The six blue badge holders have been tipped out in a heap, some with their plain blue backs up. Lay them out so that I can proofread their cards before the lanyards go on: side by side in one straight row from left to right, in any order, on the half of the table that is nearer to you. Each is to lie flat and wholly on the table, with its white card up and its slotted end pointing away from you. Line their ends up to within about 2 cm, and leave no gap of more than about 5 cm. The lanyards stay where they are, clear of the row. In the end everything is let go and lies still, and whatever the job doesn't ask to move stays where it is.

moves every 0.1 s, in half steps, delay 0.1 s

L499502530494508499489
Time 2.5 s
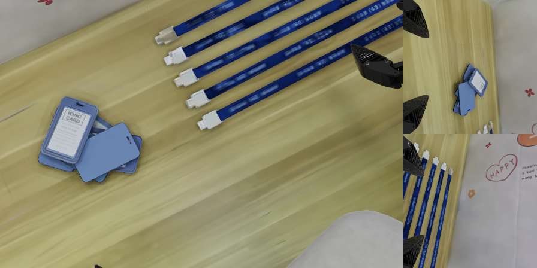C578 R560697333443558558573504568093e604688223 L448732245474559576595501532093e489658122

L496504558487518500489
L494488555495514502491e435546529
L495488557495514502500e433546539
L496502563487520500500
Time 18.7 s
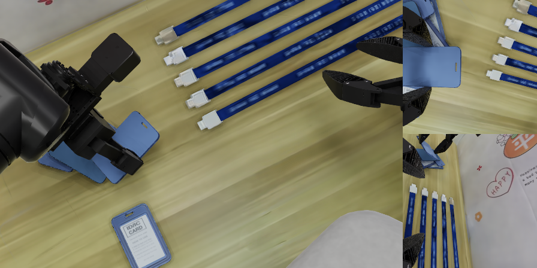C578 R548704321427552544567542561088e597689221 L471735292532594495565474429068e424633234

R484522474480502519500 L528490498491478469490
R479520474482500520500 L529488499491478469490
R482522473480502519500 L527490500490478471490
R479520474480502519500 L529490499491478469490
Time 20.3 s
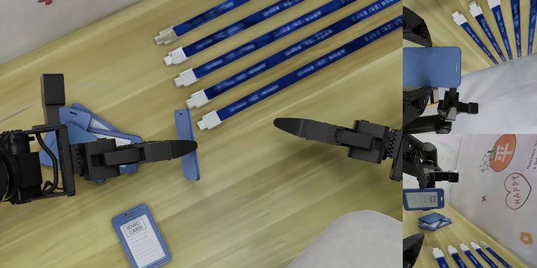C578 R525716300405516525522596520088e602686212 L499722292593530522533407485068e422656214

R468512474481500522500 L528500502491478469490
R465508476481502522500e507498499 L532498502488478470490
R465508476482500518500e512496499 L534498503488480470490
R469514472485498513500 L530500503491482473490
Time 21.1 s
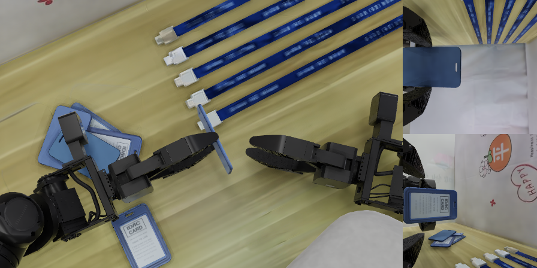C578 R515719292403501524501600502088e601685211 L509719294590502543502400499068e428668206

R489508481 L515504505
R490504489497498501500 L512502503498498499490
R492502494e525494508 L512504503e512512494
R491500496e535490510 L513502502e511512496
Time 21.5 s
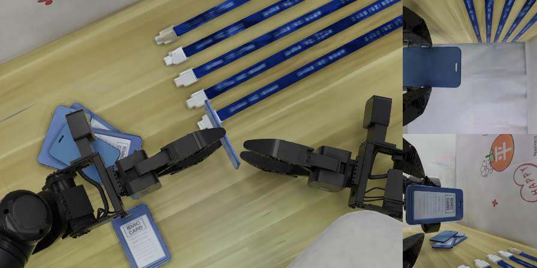C578 R513719291403500524501600501088e606684211 L512719295590501543501400500068e429669207

R492506485 L511500505499498497490
R494504490497498501500 L509502504
R497502496 L506504501
Re517494506 L502504501
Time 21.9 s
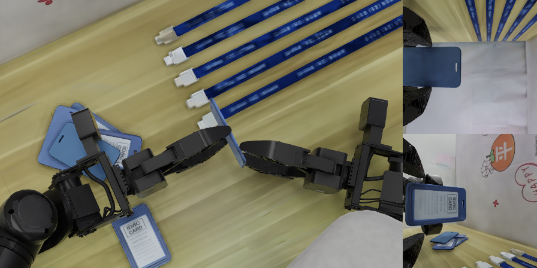C578 R511719290403500524500600501088e609683212 L514719296590500544500400500068e431670207

Re517494506 L500504500
R501506494 L500504500
R501504498 L500504500
L500504500
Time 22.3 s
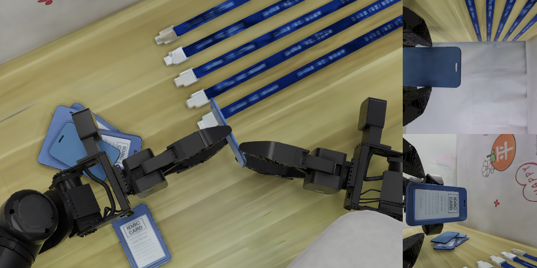C578 R511719290403500523500600500088e611683213 L514719296590500544500400500068e431670207

hold
hold
hold
hold
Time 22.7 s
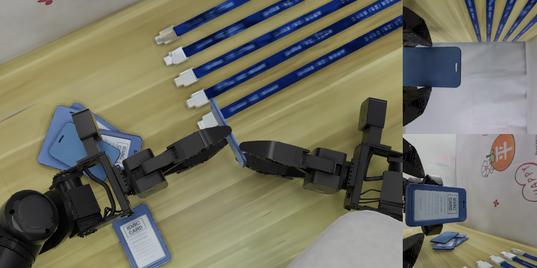C578 R511719290403500523500600500088e611683213 L514719296590500544500400500068e431671207

hold
hold
R500500500500500500468
R500500500500500500468
R500500500500500500473
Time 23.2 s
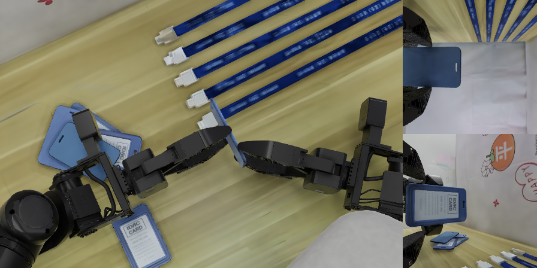C578 R511719290403500523500600500075e611683213 L514719296590500544500400500068e431671207

R500500500500500500488
R500500500500500500488
R500500500500500500488
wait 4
L501500498500500500514
L501500498500500500514
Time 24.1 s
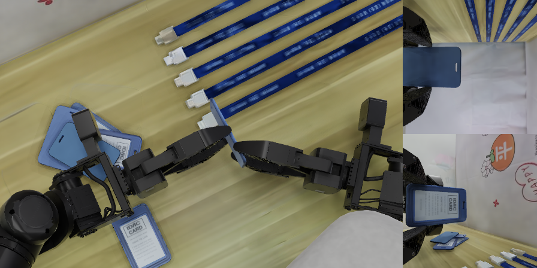C578 R511719290403500523500600500068e612683213 L514720296590500544500400500069e431671207

L500500500500500500512
Re535488515 L497500501500500500506
R523500511503500493490e554480522 L474502490499502506500
R546508511504498487490 L453504477499504511500
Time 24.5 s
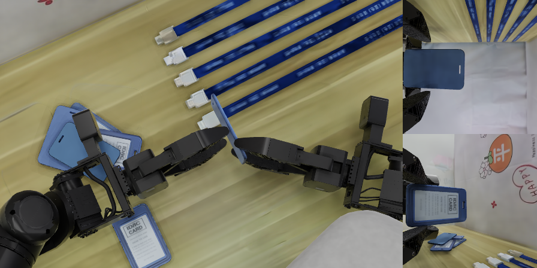C578 R512719291403500524501600501068e615682215 L513720295590501544500400500081e430670207

R559504524513502477490 L438508481499510524500
R562510523517502468490 L438510486498514532500
R562510519518502467490 L434506499499514535500
R562512514518502467490 L436512500499514535500
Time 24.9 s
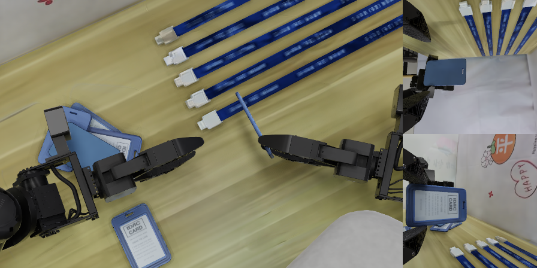C578 R524722294404517524519598509068e624676215 L502722292591518537519402502081e424663206

R561514512518500467490e545460490 L435514506499514535500
R561516512518500467490 L434516508497514534500
R559516511520500467490 L436516514497514534500
R558514508520500467490 L437516516499514535500
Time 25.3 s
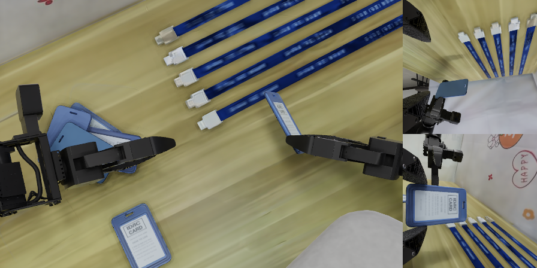C578 R537727296412537528544587522068e631669212 L488726292587541526543410500081e420655211

R556514507518500467490 L439516515499514535500e504476538
R556514507517500468490 L438516514497514534500e508476539
R556514507519500469490 L441512521498514532500
R555514506519500469490 L439512520499514535500
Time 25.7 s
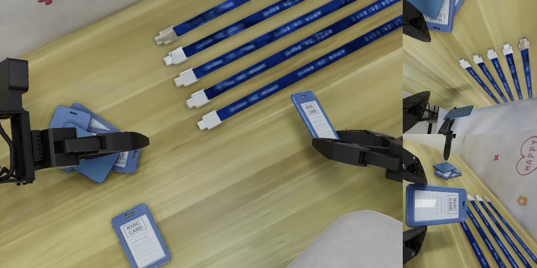C578 R550732297424555534564570532068e635663208 L475731294576563516564423496081e421650219

R553514505517500468490 L440516513497514534500
R552514507517500468490e504478478 L438516513497514534500
R548516507519500469490e500482478 L440516513497514534500
R546520506518500471490 L440516513497514534500
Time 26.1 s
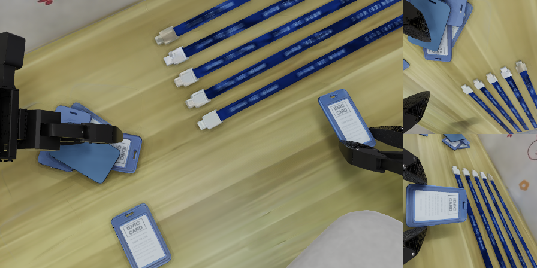C578 R564737299440568543580546540068e637657203 L462734297559580508581442490081e423644228

R537528502517498470490 L440518513496516536500
R535534501517500470490 L440518513496516536500
R516536499517498475490 L448518511496514531500
R504538495512498479490 L454518507497510525500
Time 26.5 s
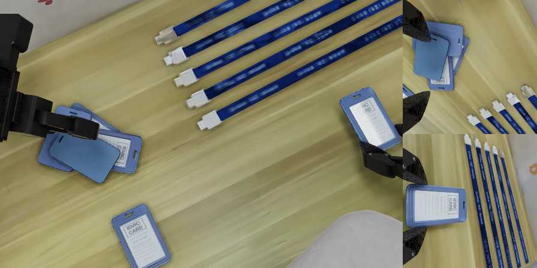C578 R575744301458574552588518544068e637655200 L450739299537593500591464482081e428639235

R497532496510500485490 L464516505497508521500
R490512502507500495490 L480508504499504511500
R482508500 L488510501500504509500
R485508504504498502490 L486514502499504511500
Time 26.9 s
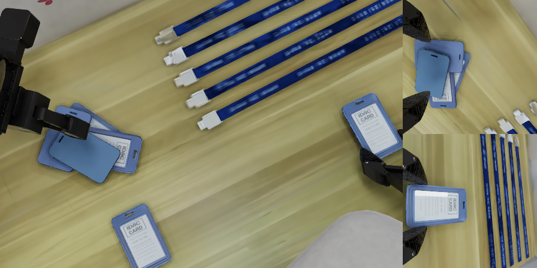C578 R578751300467576556589506544068e636656200 L443741300525597498594475478081e431638239

R486510502 L490516502497506510500e515494516
R486506502 L491516500498504508500e512492512
R485504504 L487510500498502508500
R485502504502500501490 L487508500499502506500
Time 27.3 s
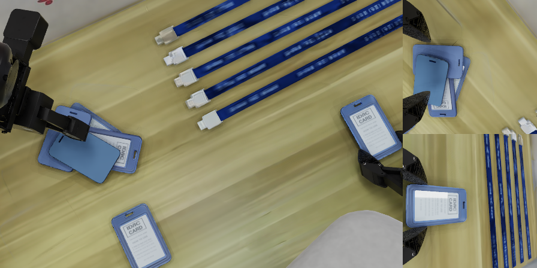C578 R578754300468576557589505545068e635658200 L442745301519598496595481475081e433638241

R486502502 L492508503499504506500
R485500504 L493508501499502506500
R485500504 L496508500499502506500
R485498504 L496506498
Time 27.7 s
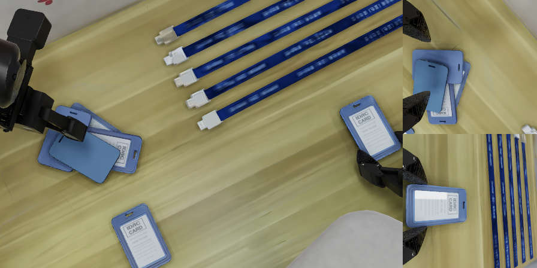C578 R578755300469576557590503544068e635658201 L440746301514599496595485473081e435638243

R486496502
R485494504 L496502498
R486494502 L496502498
R486494502
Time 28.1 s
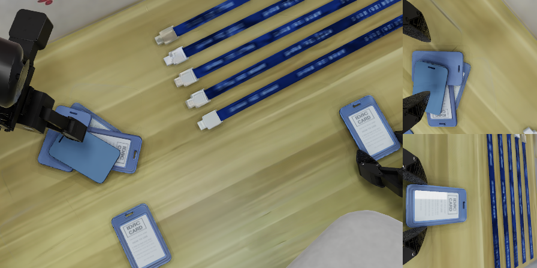C578 R578756300469576557590503544068e635659201 L439747301513599496595486473081e435638243

R486494502
R488496501
R493496501
R496498503
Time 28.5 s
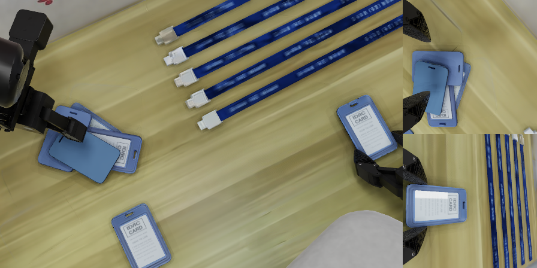C578 R576755300468576557589504544068e635659201 L439747301513599495595486473081e436638243

R497498501
hold
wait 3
R500500500502500501520 L504498497502516501500
R500500500502500501520 L507494495504532502500
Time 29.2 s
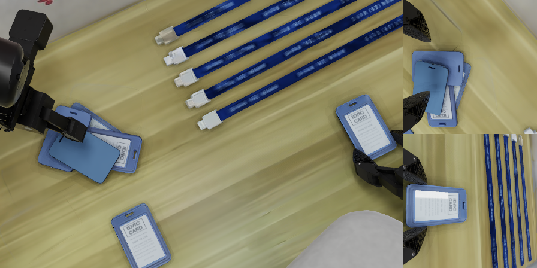C578 R576754301467575558589505545069e635659201 L440747301513599495595486471081e435638243

R504504495499500497516 L509490495504538502500
R504502497499500497508 L507490495504538502500
R500480500 L505492494504538502500
R500462500 L506492492504538502500
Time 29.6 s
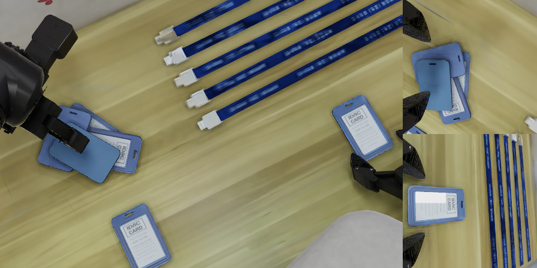C578 R576754300468575557589504545087e635658201 L442746300511599495584488447081e432635241

R501442503 L506492492503538504500
R503430504 L506492492503538504500
R503430504 L507492495504538502500
R503440504 L505492494504536502500
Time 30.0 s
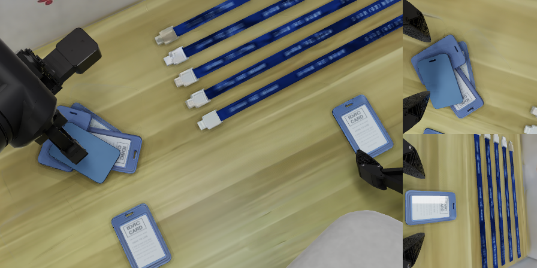C578 R576743300468575557589505545087e637654199 L443744299508600495566491425081e429631239

R503464504 L503494495501520503500
R503486504 L503494495502522501500
L506492496504532502500e487490489
L508492493504536502500
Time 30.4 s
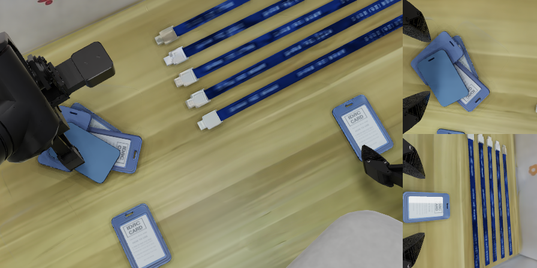C578 R576737300468575558589504545087e638651198 L444743298505600495549493413081e427627238

L512492493502538501500
L506492492501538503500
L506492492504536502500
L506494492504536502500
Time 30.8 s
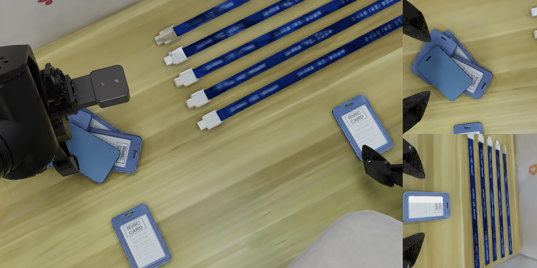C578 R576737300468575558589504545087e638651198 L446742297503600496527495404081e425625237

L506494492504536502500
L508494493504536502500
L509494491503536504500
L509496491503536504500e491494491
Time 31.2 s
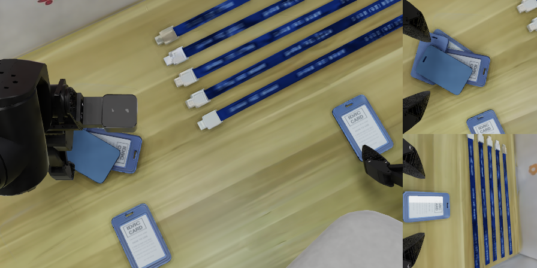C578 R576737300468575558589504545087e638651198 L448742295500600499496499400081e424621236

L509498491502538501500e492498489
L510504494503536499500
L505506494502534501500
L502502496502520501500
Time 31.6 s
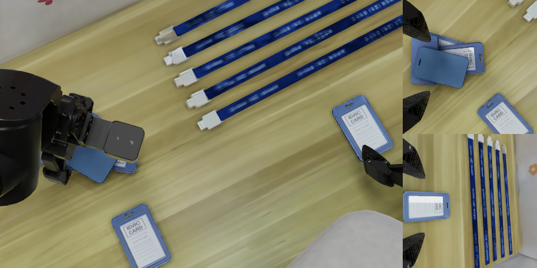C578 R576737300468575558589504545087e638651198 L450742294499600500469500405081e423620234

L499504502502514501500
L501506503502516501500
L501508503502516501500
L501508503502516501500
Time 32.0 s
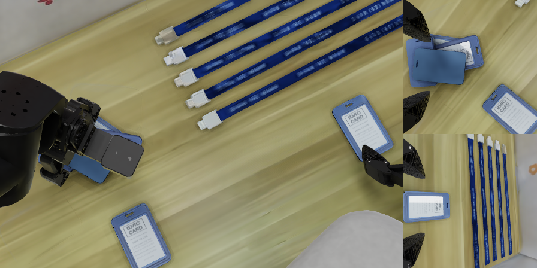C578 R576737300468575558589504545087e638651198 L450743293498600501457500410081e423620235

L499504502502510501500
hold
hold
hold
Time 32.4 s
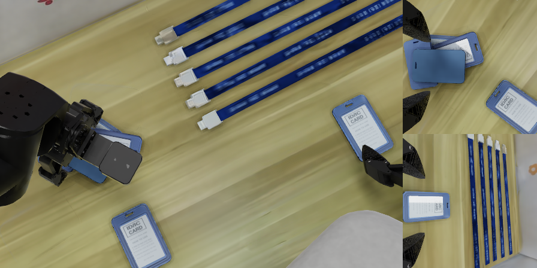C578 R576737300468575558589504545087e638651198 L450744294498600502452501412081e424620236

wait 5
L500526500505502507500
L503550499508504515500
L511556487502504510500
L509546491
L496526500
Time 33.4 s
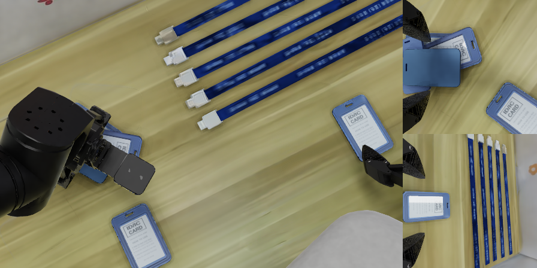C578 R576737300468575558589504545087e638651198 L451752294492599506450501413082e426624238

L496512498
L500504500500500500480
L501504498500500500480
L501504498500500500484
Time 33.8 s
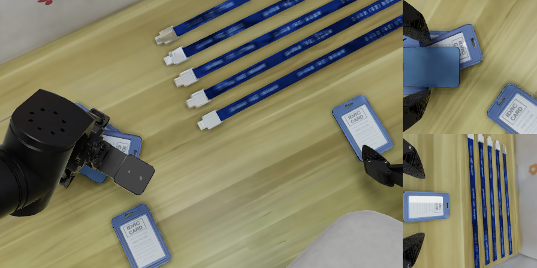C578 R576737300468575558589504545087e638651198 L450754294492599506450501413073e427626238

L500502500500500500493
L500502500500500500494
L500502500500500500494
L501486498500500500488
L502470496
L501450498
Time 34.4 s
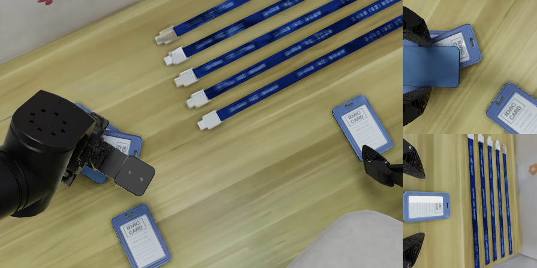C578 R576737300468575558589504545087e638651198 L450753293492599506450501413068e426625238

L502440501
L502460505
L501482507e491498491
L502494501e493506492
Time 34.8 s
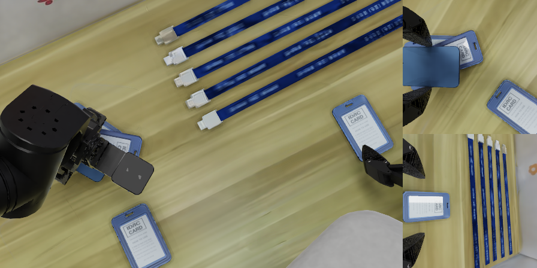C578 R576737300468575558589504545087e638651198 L450745293491599506450501413068e424620236

L504498500
hold
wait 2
R481496498494500513500 L514482509509504491490
R461490494487500527500 L526468515515508483490
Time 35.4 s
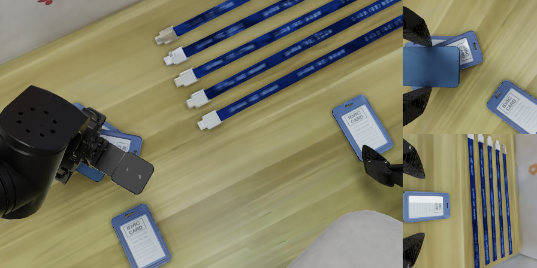C578 R575737300466575557589506545087e638652198 L451744294493599508449503414068e423620235

R455486501486500529500 L534468521520510476490
R458484504486500529500 L543476525522510473490
R455484505488500530500 L545482522522510473490
R458486504486500529500 L547484523524512474490
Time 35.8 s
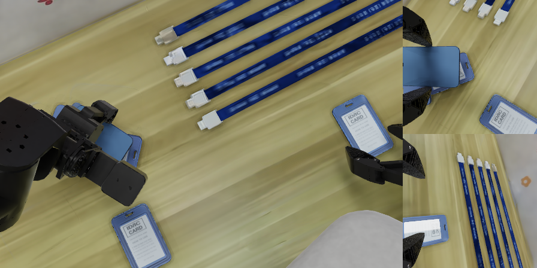C578 R565734298450572548585530543087e637655200 L459739298511597522446525420068e418619228

R455486501485500531500 L546488520522512473490
R455484505488500530500 L546488520522512473490
R454486502486500529500 L542488523522510473490
R454486502486500529500 L545488522521510475490e493534481
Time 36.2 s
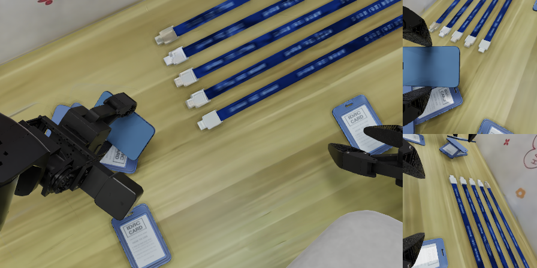C578 R555731298435564540576553538087e635660203 L470735303533587536446549432068e415622223

R454486502485500531500 L544488519521512475490e496538485
R453486500485500531500 L548486516522512473490
R453486502485500531500 L546486511522510473490
R452486499483500530500 L547486503522510473490
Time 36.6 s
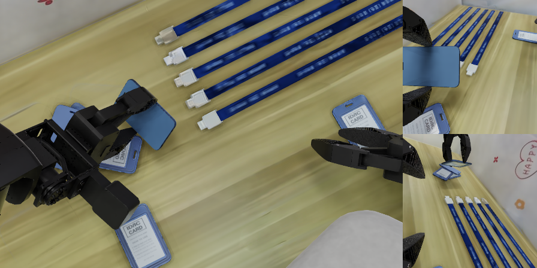C578 R547728297423554535564570533087e633664206 L479732307551574544451567444068e414628221

R452488499485500531500 L546486493521512475490
R452486499485500531500 L545484486521512475490
R452488499483500530500 L541484475522512473490
R452486499485500531500 L538484467522512473490
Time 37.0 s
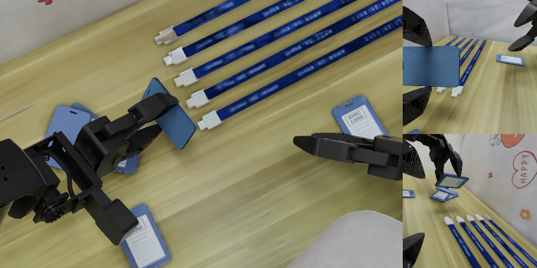C578 R536724296412537528544587522087e629670210 L491727305570551551464586464068e415634220

R451486496485500531500 L532488462519510474490
R451488496485500531500 L530486461519510474490
R452488494485500531500 L533488463521512475490
R451490492483500530500 L538488467522512473490e518548495
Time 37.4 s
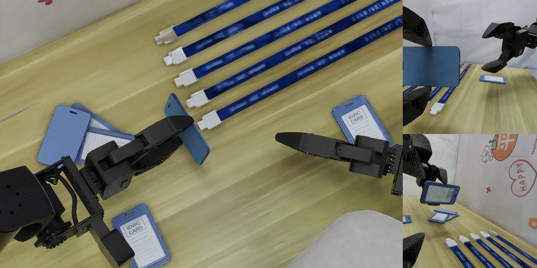C578 R526721295405519525523597512087e624676214 L498722298582527550480596482068e416641218

R452492490484500528500e482518523 L544490479519512474490e526552506
R458494491488500525500e489514523 L540494490517508479490
R469498490492498516500 L532496498514506485490
R477500493496498509500 L526500501506504492490
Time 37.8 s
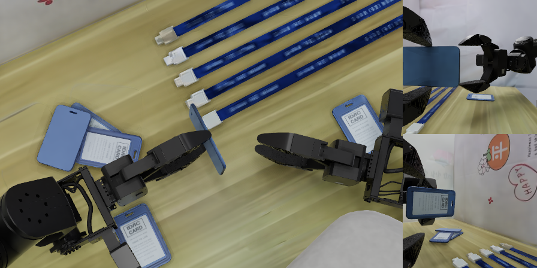C578 R518720293403504524504600502087e620679217 L506720294589505546496600497068e421650220

R478498494 L522504506
R481498493 L518500509501500498490
R485500495e507498508 L514500507
R487498498e513496511 L513500506501500498490
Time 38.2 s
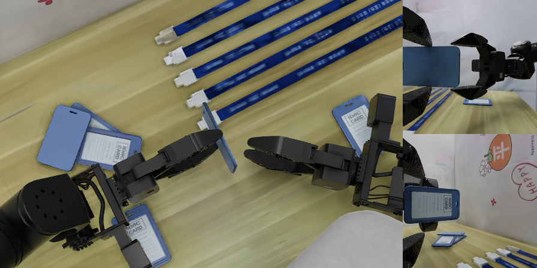C578 R514720291403501524501600500087e618680217 L510720295589502545499600499068e423652222

R490500493 L511500505
R489500495499500502500 L511500505
R491500496 L509500504503500499490
R491500496 L509502504
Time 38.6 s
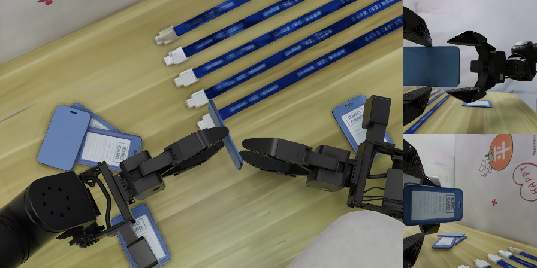C578 R512719291403501524501600500087e620680218 L513719296589501545500600499068e425653223

R494500499e506498510 L505502503
Re508498511
hold
hold
